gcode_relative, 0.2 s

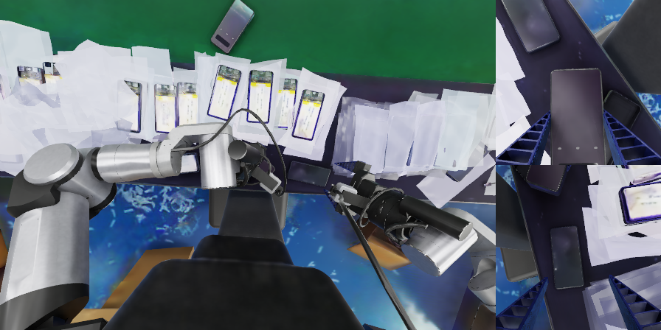R 139 -250 105, 11 46 -88, 97 -26 -1, 84. L 152 -25 60, -30 -34 -89, -82 56 7, 65. Camera 311 2 716, -23 -1 -97, 6 -100 -1

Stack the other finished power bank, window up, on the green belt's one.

T1 G91 G1 X0.0 Y0.0 Z0.0 A0.0 B0.0 C0.0 S84.3
T2 G91 G1 X-0.9 Y0.3 Z12.7 A0.0 B0.0 C0.0 S51.6
